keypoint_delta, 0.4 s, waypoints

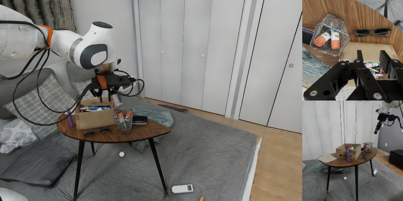R -219 332 769, -15 94 31, -93 -3 -38, 34. Camera 567, -1 41 91, 100 2 0

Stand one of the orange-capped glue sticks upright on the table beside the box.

R502494517496496507506498507
